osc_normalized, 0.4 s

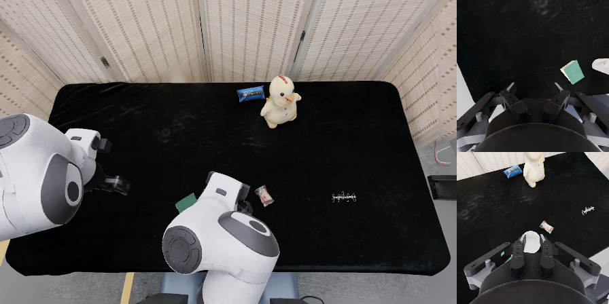R 380 -8 181, 44 -22 -87, -38 -92 5, 33. L 384 323 209, 0 0 -100, -8 -100 0, 85. Camera 225 -7 843, 40 2 -92, 3 -100 -1

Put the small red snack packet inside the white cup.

[0.007, 0.003, -0.003, 0.005, 0.000, -0.006, 0.21, 0.000, 0.000, 0.000, 0.000, 0.000, 0.000, -1.00]
